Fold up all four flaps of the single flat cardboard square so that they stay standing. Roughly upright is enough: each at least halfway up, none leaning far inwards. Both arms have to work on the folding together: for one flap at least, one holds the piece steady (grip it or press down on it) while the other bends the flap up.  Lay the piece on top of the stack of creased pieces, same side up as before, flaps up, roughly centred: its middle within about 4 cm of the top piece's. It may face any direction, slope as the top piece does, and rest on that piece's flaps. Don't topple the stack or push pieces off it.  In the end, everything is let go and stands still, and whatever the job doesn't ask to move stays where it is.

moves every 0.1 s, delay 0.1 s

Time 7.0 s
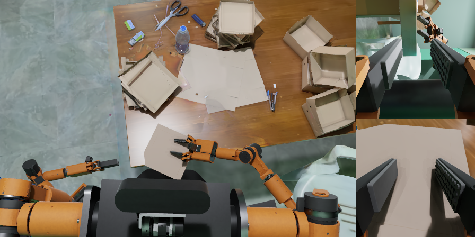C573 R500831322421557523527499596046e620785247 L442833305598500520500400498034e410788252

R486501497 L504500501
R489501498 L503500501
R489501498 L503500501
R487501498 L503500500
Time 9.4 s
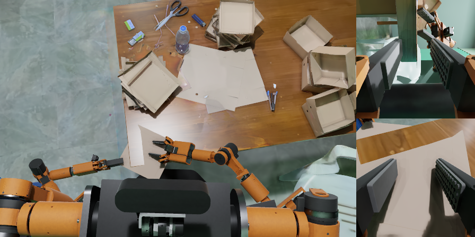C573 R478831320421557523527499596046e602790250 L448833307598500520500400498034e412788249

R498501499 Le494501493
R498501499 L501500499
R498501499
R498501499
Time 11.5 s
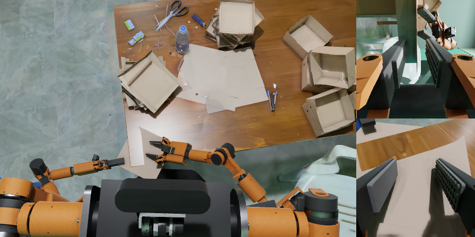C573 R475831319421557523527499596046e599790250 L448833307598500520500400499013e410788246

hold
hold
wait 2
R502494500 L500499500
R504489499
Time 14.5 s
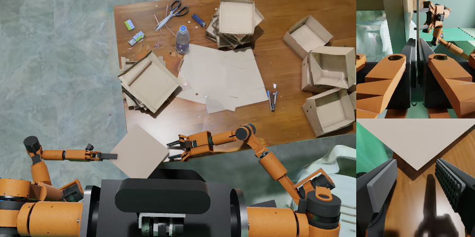C573 R496828315418557491489500599046e617783267 L441828310600500497500400498002e395788260

L500496500
L500496500
L500496500
L500497499
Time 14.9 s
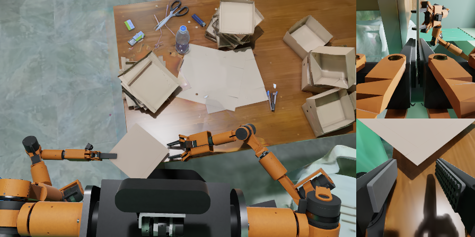C573 R496828315418557491489500599046e617783267 L441826310600500497500400498002e396788259

L501497500
L501497500
L500498500
L500498500
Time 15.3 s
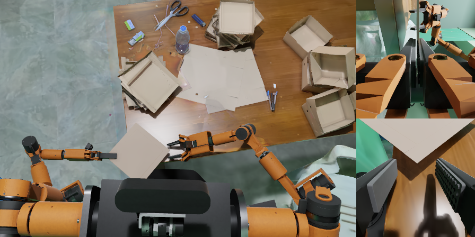C573 R496828315418557491489500599046e617783267 L441825310600500497500400498002e397788259

L500497500
L500497500
L500498499
L500498500
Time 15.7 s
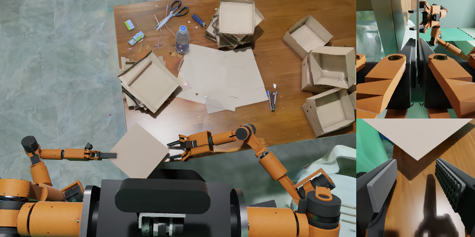C573 R496828315418557491489500599046e617783267 L441824310600500497500400498002e397788258

L500497500
L500497500
L500498500
hold
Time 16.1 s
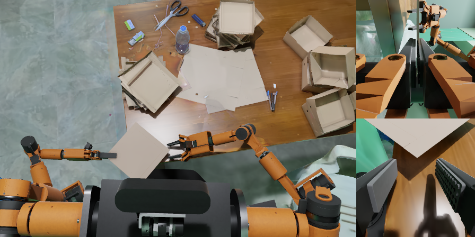C573 R496828315418557491489500599046e617783267 L441823310600500497500400498002e398788258

hold
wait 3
R494500500
R488499499
R486498498
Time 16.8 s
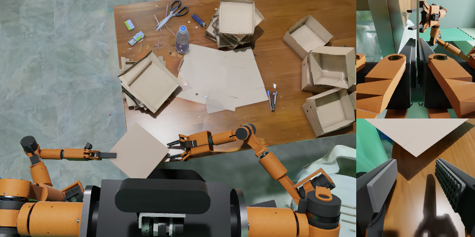C573 R495828316418557491489500599046e616783268 L441823310600500497500400498002e398788258

R487498498
R491493499
R494489499
R497492500
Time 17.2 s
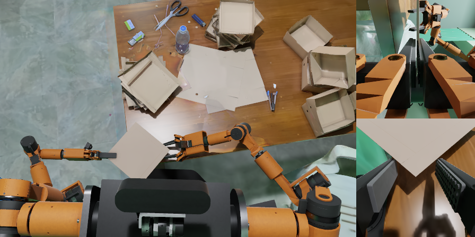C573 R491827315419558491489500599046e614784269 L441823310600500497499400498002e398788258

R495493500
R492490499
R495493500
R495495499
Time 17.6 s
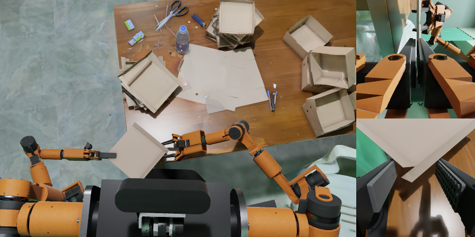C573 R489823315419558491489500599046e613784271 L441823310600499497499400498002e398788258

R494495499
R496496500
R498498499
R500499500 L501506500
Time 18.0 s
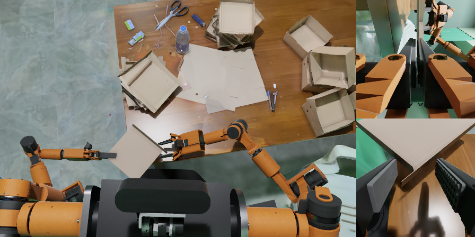C573 R487821315419558491489500599046e611784271 L441823310600499497499400498002e398788258

R500498501 L501512500
R500498500 L501514501
R500498500 L501513501
L501507501
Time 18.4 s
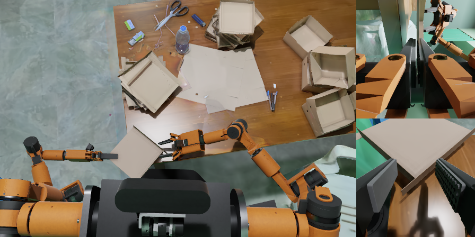C573 R487821315419558491489500599046e611784272 L442828310600499498499400499002e396788259

R496503501 L504505503
R491507502 L508507505
R489508503 L510508505
R492505501 L506505503
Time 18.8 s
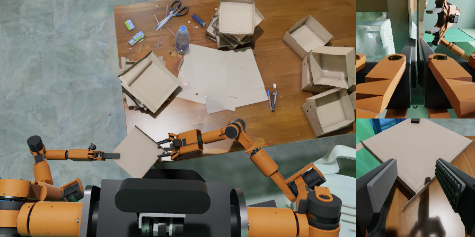C573 R485822316419557491489500599046e609784272 L444831312600499498499400499002e396788261

R493505500 L503502502
R491508501 L503502502
R490509500 L504502502
R489509500 L504502502
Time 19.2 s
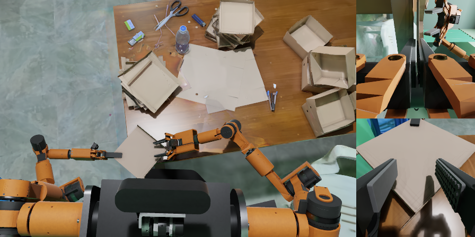C573 R481825316418557491489500599046e606785273 L446832312600499498499400499002e396788263

R490509500 L503502502
R490509500 L503502502
R491508499 L503502502
R493509499 L502501501
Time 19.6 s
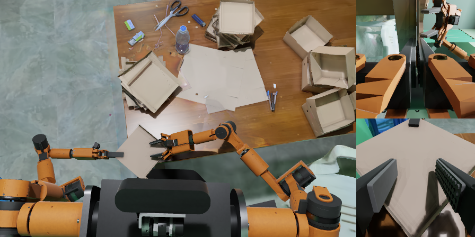C573 R477828317418557491489500599046e602785273 L447833313600499498499400499002e397788263

R494512499
R495510499
R498504500 L500500500500501500540
L500500500500501500540
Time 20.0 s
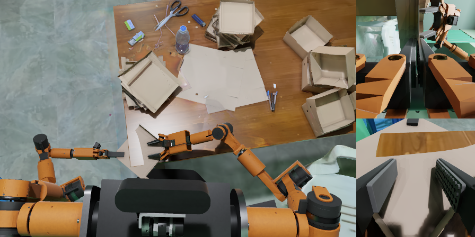C573 R474831317418557492490500599047e600786273 L448834313600500498500400499005e397788264

L500500500500500500538
L500500500500500500519
L500500500500500500506
hold
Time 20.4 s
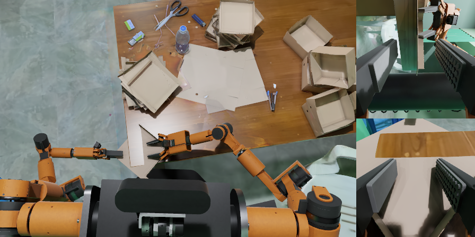C573 R474831317418557492490499599047e600786273 L448834314600500497500400499046e396788264

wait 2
L494500500
L489500499
L488500498
L489499499
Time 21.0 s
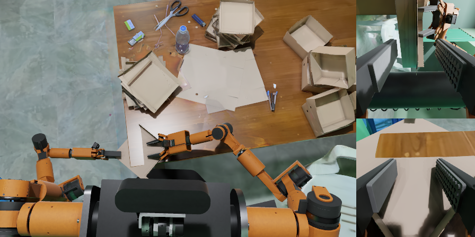C573 R474831317418557492490499599047e600786273 L445834313600499497499400499046e395787265

L490500500
L492500499
L493500499
L493500499
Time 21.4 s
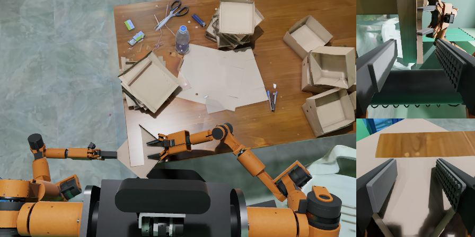C573 R474831317418557492490499599047e600786273 L442833313600499497499400499046e392787265

L493499500
L494500500
L497500500
L499500500522500500500
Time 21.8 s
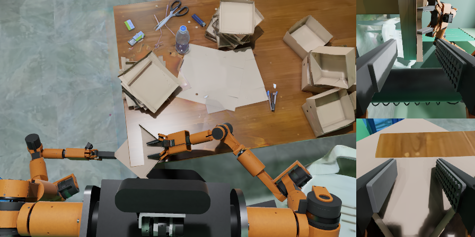C573 R474831317418557492490499599047e600786273 L439833313600499497499400499046e390787266

L500500500545500500500
L499500500549500500500
L500500499549500500500
L500500500548500500500
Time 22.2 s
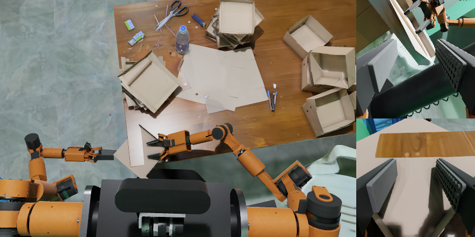C573 R474831317418557492490499599047e600786273 L439833313600499497497421438046e388786266

L500500500548500500500
L500500500549500500500
L500500499549500500500
L499503500526499504500
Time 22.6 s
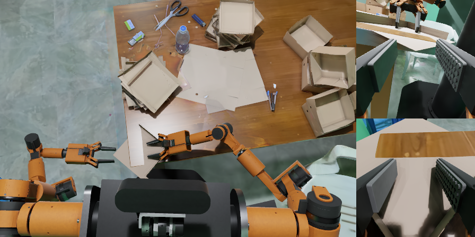C573 R474831317418557492490499599047e600786273 L439833313600499497497488401046e388787264

L499505500503497507500
L499505499499497508500
L500504498499497507500
L500504499500497506500
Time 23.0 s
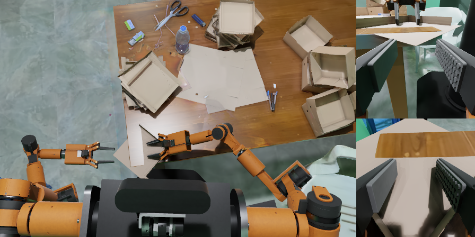C573 R474831317418557492490499599047e600786273 L438835313600509500500501400046e390788257

L500504499500498505500
L500503500500498505500
L499503500499498505500
L499503499499498505500
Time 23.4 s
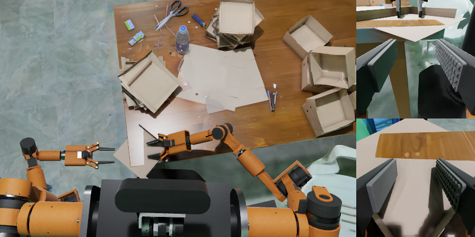C573 R474831317418557492490499599047e600786273 L438836313598517504504501400046e393788252

L500503499500498505500
hold
L500502500500499502500
L499502500500498504500
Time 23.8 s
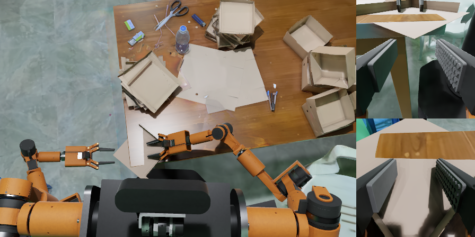C573 R474831317418557492490499599047e600786273 L438837313597523506506501400046e396789248

L499502499499498505500
L500503499499498505500
L500503500500498504500e511500495
L499503499500498504500
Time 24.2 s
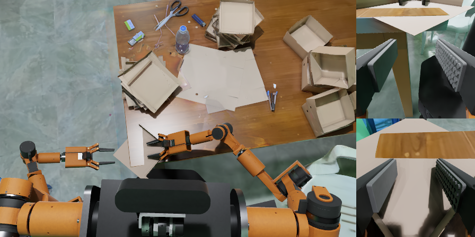C573 R474831317418557492490499599047e600786273 L437838313595530509509501400046e398789245

L499502500500499504500
hold
hold
hold
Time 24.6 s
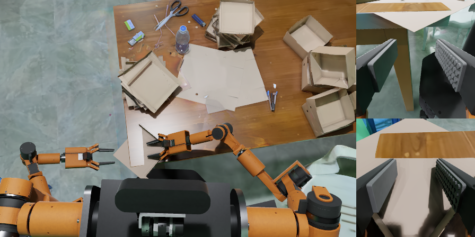C573 R474831317418557492490499599047e600786273 L437839313594534510510501401046e401789244

hold
L506499502
L512498503
L514498503
L513499503500499500500
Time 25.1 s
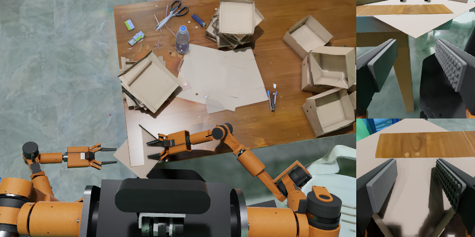C573 R474831317418557492490499599047e600786273 L440838314594534510510501401046e403789244

L508500502
L505494501
L505488501e499500494
L503492500e496500493
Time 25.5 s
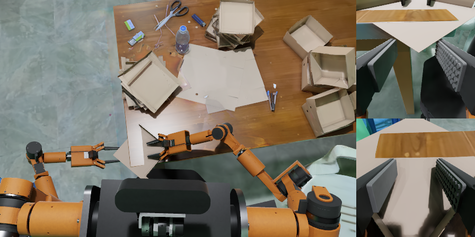C573 R474831317418557492490499599047e600786273 L443836314593534511511501401046e406789243

L504493500
L507490501
L505494501
L505496500
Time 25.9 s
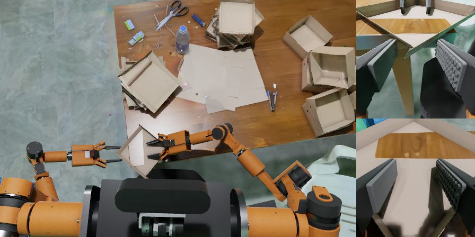C573 R474831317418557492490499599047e600786273 L445833315593534511511501401046e406788241

L506495500e497500494
L504496500e493500493
L502498500
R501495500 L500494500500504502500
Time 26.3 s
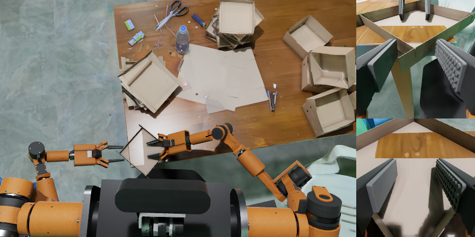C573 R474831317418557492490499599047e600786273 L448831314594534511511501401046e406788240

R502488500 L499489499501507504500
R501491500 L499492500502505503500
R501491501 L499493500501506503500
R501487501 L498490499501508504500e486501510
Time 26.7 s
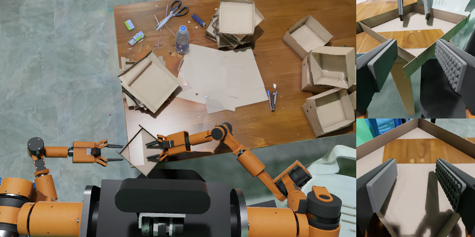C573 R474829315418557491488500599047e600786273 L448828314593537504503503400046e404789242

R501490501 L499492501501505503500e489500506
R502493501499502499490 L499494499501505504490
R503492502499504497490 L500493498501508505490
R504493505499508495493 L502495498502510505493
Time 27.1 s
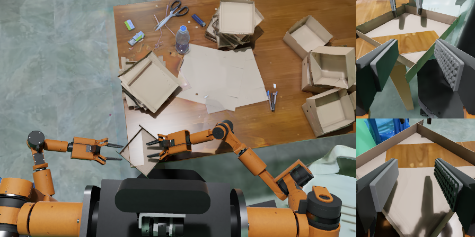C573 R474825316419558492491501600040e601785274 L447825313590543495493503400040e400789246

R506496507498511493500 L502497497502511506500
R507499507498512491500 L503498496502511506500
R507499507499513490500 L503500496502511506500
R507499507499513491500 L503500496501510506500
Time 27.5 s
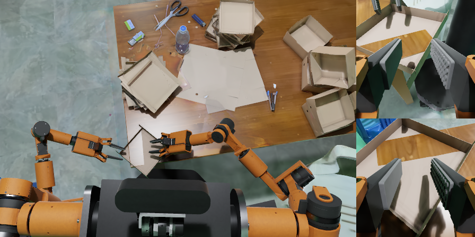C573 R478824320427568504509505599035e601785274 L449823312584551483477505403035e397789252

R506499507499512492500 L504499496502510506500
R503500505499507495500 L502500498501506503500
R503499504499507495500 L501500498501505503500
R505499505498510494500 L502500497501507504500e506500511
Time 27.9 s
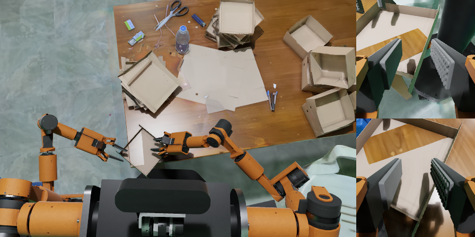C573 R481824322436576513525505597035e596786273 L450823310578557474465505407035e396789258

R503498504499508495500 L503500498501506504500e507500511
R504500504499507495500 L503500498501506504500
R503499504499507495500 L502500498501506503500
R503499504499507495500 L501499499501505503500
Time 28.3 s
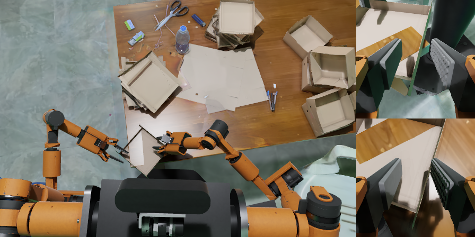C573 R483825324445581518537505593035e591786273 L451824309572562467456504410035e397789261

R502499503499506496500 L501500498501505503500
R502499503499505497500 L501500498501505502500
R502499502499505497500 L501500499500504502500
R502499502499505497500 L501500499500503502500
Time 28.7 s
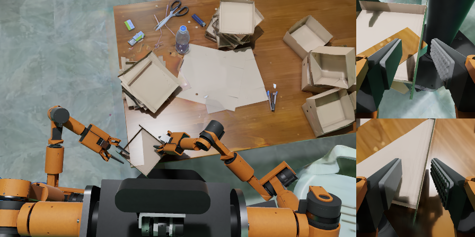C573 R485825325452585521546504589035e587786273 L451823308567565463449504414035e398789264

R502499502499504497500 L502499499501503502500
R502499502500504497500 L501500499501503502500
R501499502500504498500 L501500499501503501500
R501500502
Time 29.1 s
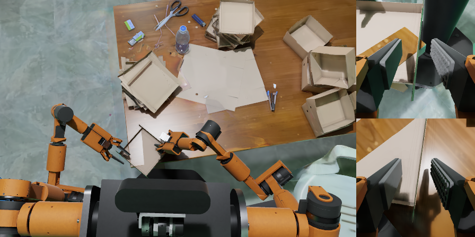C573 R486825326457587524552502585035e583786274 L452824307563567461445503416035e398788266

R501500502499502498500 L500500499500502502500e506500504
R501499502499503497500 L501500499500503502500e507500505
R501499501500503498500 L502499500500503501500
R502500501500504498500 L501500499501502501500
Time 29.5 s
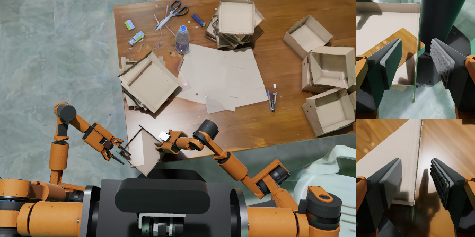C573 R486824326461589525555501583035e580786275 L452823307560568459442502418035e400788268

R501499502499504498500 L501500499501502501500
R501499502499503498500 L500500499500503502500
R501499502499503498500 L500500499500503502500
R501500501499503498500 L501500500501502501500
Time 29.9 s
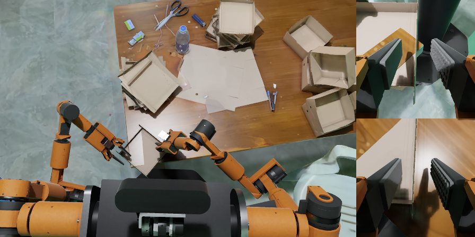C573 R487825327465590526560500580035e578785275 L452823307557570457439501421035e400788269

R501500501
R500499501
hold
hold
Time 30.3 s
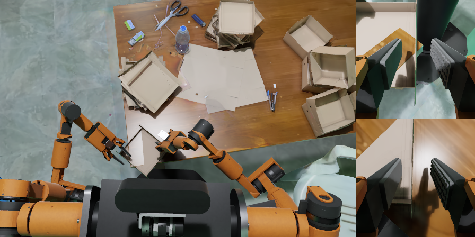C573 R487825327467591526561500579035e576785276 L452824306556570456438501422035e400788270

hold
R499506499500501500494 L501505500500501501494
R499512498500502500494 L501512500500501501494
R499513498500501500495 L500514500500501500495
R499513497 L500513500
R499510498 L500510500
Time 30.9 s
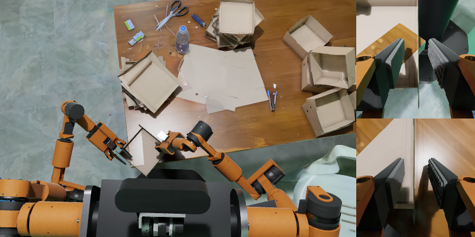C573 R486828327467591526562500578029e576786274 L453828307555571456437501422029e400788270

R500504499500500500471 L500504500500500500471
R500500500500500500471 L500501500500500500471
R500500500500500500484 L500500500500500500483
hold
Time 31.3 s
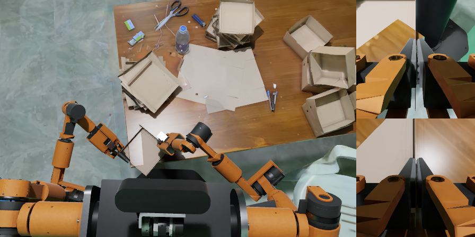C573 R486830327467590527563500577001e576786273 L453830306555571455436501423001e399788269

hold
hold
R499494500 L500494500
R500488500 L500488501
R500486500 L500487500
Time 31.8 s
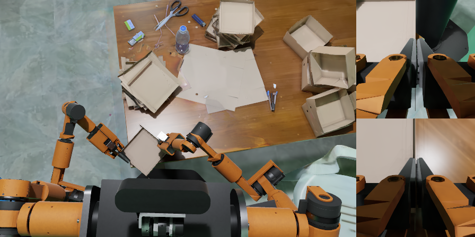C573 R487829327468591527563500577001e576786274 L453828306555570455436501423001e399788269

R500486500 L500486500
R500486500 L500486500
R500490500 L500489500
R500489500 L499489500
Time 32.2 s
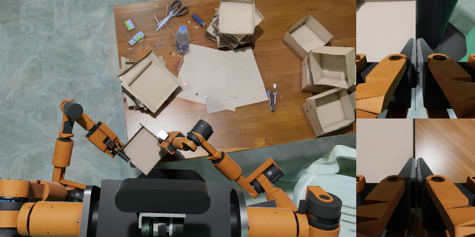C573 R487823327468591527563500577001e575785276 L454822306555570455436501423001e401788271

R500487500 L499487500
R500486500 L500487500
R500486500 L500487499
R500486501 L499486499
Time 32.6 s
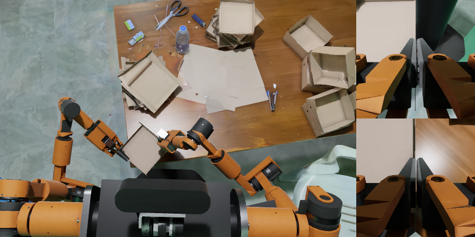C573 R487818327468591527563500577001e573784278 L453817306555570455436501423001e402787273

R500489501e500496511 L500489500
R500495500e502497508 L500495500
hold
hold
